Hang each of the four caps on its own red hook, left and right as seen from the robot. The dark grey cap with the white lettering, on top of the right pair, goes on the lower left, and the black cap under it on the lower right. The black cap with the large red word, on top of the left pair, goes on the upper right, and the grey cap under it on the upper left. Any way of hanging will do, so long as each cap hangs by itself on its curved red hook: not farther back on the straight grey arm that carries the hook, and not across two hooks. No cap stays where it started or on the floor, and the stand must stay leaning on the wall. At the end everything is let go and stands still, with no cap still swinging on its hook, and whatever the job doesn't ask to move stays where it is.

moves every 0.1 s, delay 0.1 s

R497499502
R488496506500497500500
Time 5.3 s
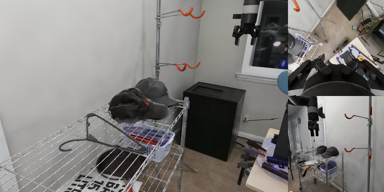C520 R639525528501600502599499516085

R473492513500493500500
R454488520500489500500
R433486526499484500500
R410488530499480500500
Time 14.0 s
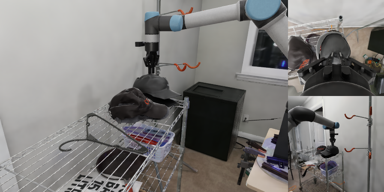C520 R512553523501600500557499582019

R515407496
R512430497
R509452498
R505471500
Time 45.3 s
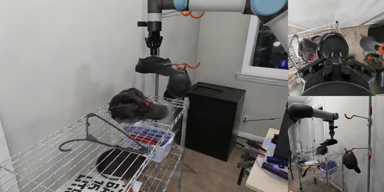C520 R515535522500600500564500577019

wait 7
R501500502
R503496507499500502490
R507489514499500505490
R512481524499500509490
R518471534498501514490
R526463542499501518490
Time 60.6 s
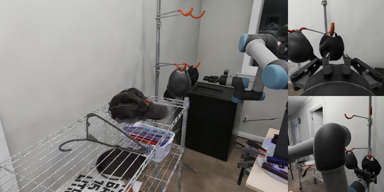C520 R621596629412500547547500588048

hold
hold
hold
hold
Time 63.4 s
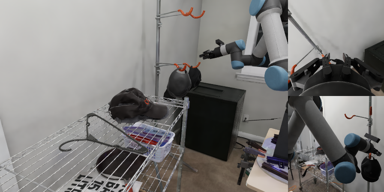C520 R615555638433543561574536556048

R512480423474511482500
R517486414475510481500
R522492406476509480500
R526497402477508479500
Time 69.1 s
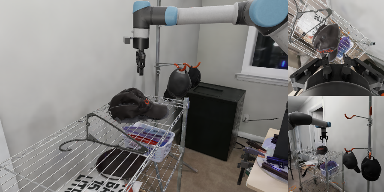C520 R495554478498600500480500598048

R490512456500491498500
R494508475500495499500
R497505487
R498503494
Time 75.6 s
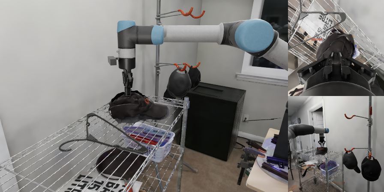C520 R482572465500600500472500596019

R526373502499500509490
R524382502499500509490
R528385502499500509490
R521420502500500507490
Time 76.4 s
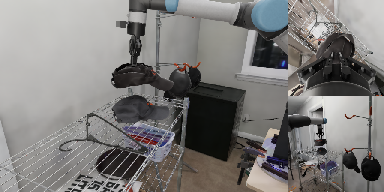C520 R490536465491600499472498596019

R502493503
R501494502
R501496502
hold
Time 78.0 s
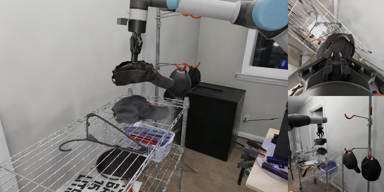C520 R490535466490600499472498596019

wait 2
R501499503500501501490
R502496511498502501490
R504491524497503503490
R508483540494505504490
R513476557492506506490
R519470573490508508490
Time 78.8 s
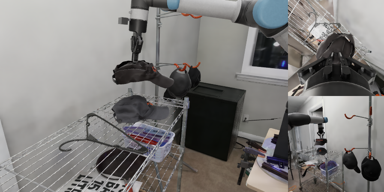C520 R491533472488599497475500597019

R527465587489509510490
R536460598487511512490
R546456607486512515490
R539465584489510512490
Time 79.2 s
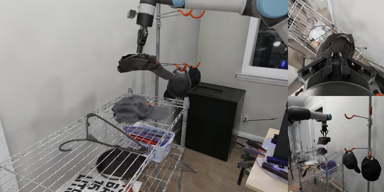C520 R498525492479597488482508598019

R548464587490510514490
R559463589490511516490
R574460596490512520490
R563467576492510517490
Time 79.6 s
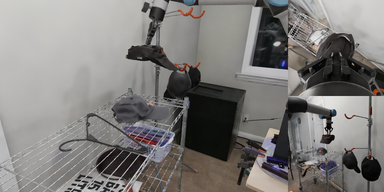C520 R510517513466592482490515598019

R574467575492511519490
R584468572493512521490
R598468572494513524490
R581475555496510520490
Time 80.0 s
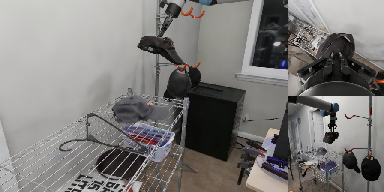C520 R529509532450584480496521598019

R589477549497511521490
R595480541499511523490
R604483536501512525490
R611487528503513527490
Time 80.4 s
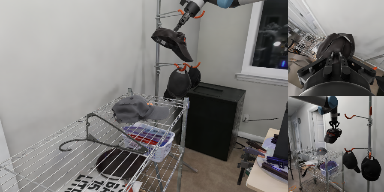C520 R551503543433573484501523597019

R611493517505513528490
R607500506507513528490
R599506496509513527490
R590512488511512525490
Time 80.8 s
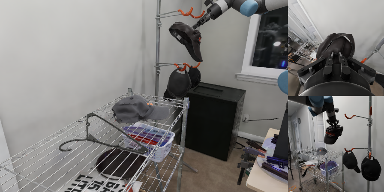C520 R577502547417556495507519598019

R580517482512512523490
R569521478513511520490
R558523476513510518490
R548524476513509515490
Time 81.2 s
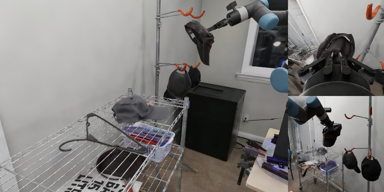C520 R596505542409540508514512598019

R538524477512508513490
R530522480510507511490
R522519483508505508490
R515514487506504506490
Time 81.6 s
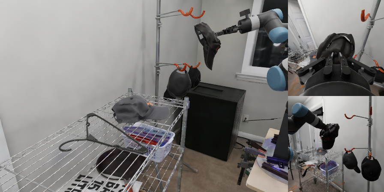C520 R605511537406529517519504598019

R510510492504502504490
R506506495503501502490
R503504498
R502502499
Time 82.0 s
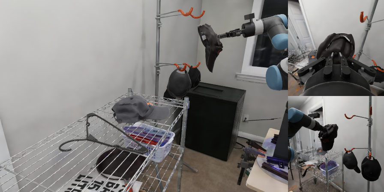C520 R607513535405525519520501598019

R501502499
hold
hold
hold
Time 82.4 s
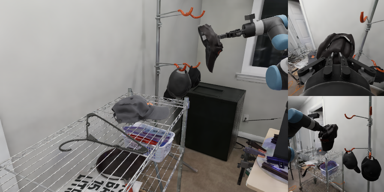C520 R607513535405525520521501598019

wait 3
R500497503500501500490
R502491512500502501490
R504481524500504503490
R508470540501506504490
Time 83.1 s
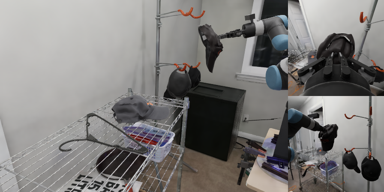C520 R607512536405525521522501598019

R512460556501508506490
R517453570502509507490
R523449581502511509490
R529448590503511509490
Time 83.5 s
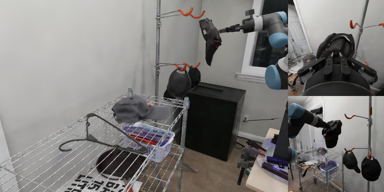C520 R611503549406520527528501596019

R535451595503511510490
R540457597504511510490
R544465596504510510490
R548475592504509509490
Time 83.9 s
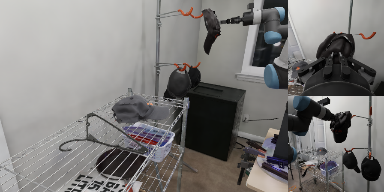C520 R620491572408511537537501593019

R550485586503508508490
R550494578503507507490
R547502569503506506490
R543507558503505505490
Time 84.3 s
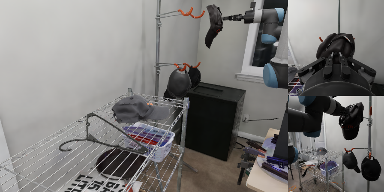C520 R632488592410504543543500590019

R536509547502504503490
R527509534501503502490
R518507522
R510504513
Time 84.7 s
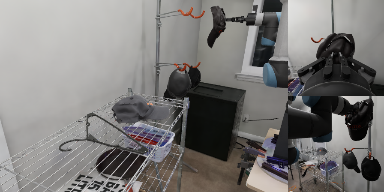C520 R640490602411501546546500589019

R505502507
R503501504
R501500503
R501500502
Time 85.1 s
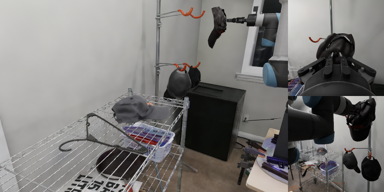C520 R641490603411500546546500589019

R501500502
hold
hold
hold
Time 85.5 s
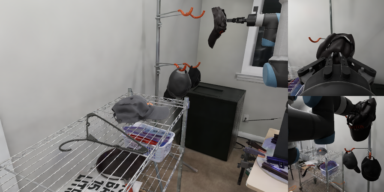C520 R642490603411500547547500589019

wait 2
R494500502
R489499505
R484499508
R480499510
R478499511
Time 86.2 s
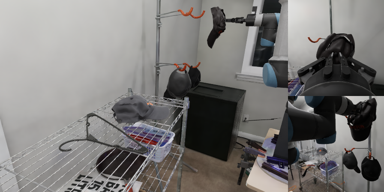C520 R639490605412500547547500588019

R477499511
R477500511
R477500511
R477500511
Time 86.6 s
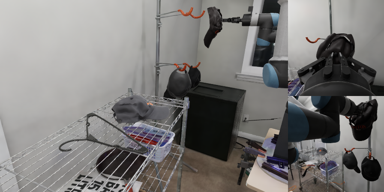C520 R634490608412500547547500588019

R477500511
R477499511
R477499511
R477499512
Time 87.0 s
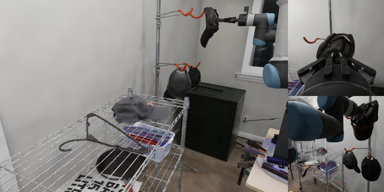C520 R629490611412500547547500588019

R477499511
R477501511
R477503511
R481503509
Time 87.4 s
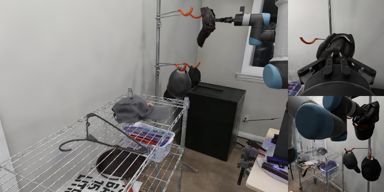C520 R624490614412500547547500588019

R485508506
R489512504
R493515502
R495517501
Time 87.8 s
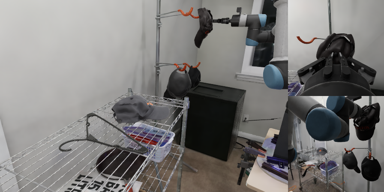C520 R621492615412500547547500588019

R496518501
R497516500
R496516500
R496514500
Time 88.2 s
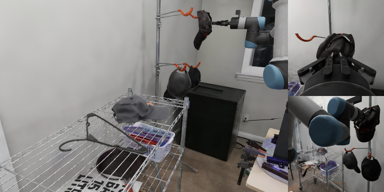C520 R621495616412500547547500588019

R495514501
R495513501
R495512501
R495511500
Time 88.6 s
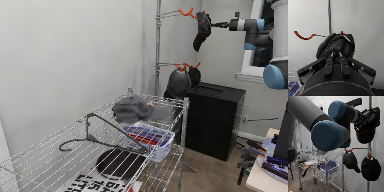C520 R620498616412500547547500588019

R496509500
R496508500
R496507500
R496507500
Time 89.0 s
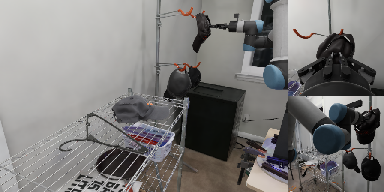C520 R619500617412500547547500588019

R496507500
R496506500
R496506500
R496505500
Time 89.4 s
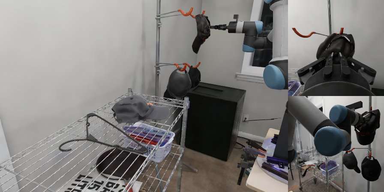C520 R619501617412500547547500588019

R496505500
R496504500
R496504500
R496504500
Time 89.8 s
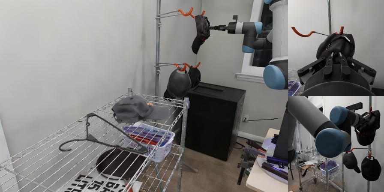C520 R618502617412500547547500588019

R496504500
R496504501
R496504501
R497504501
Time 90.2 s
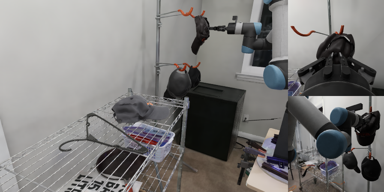C520 R617503617412500547547500588019

R497503500
R498502500
R498501499
hold
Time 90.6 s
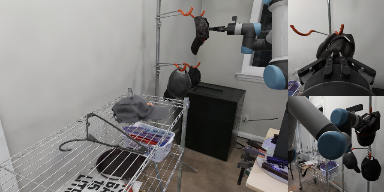C520 R617504617411500547547500589019

hold
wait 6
R500500500500500500529
R500500500500500500529
R500500500500500500529
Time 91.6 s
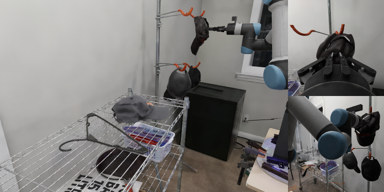C520 R617504617411500547547500589019

R500500500500500500529
R500500500500500500524
R500500500500500500509
hold
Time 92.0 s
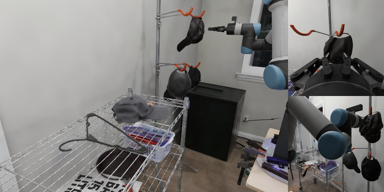C520 R617504617411500547547500589048

hold
hold
hold
hold
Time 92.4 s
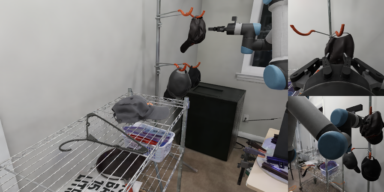C520 R617504617411500547547500589048

hold
hold
hold
hold
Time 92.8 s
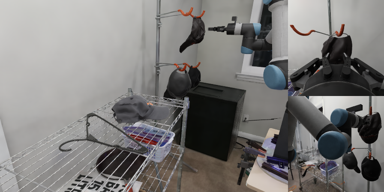C520 R617504617411500547547500589048

hold
hold
hold
hold
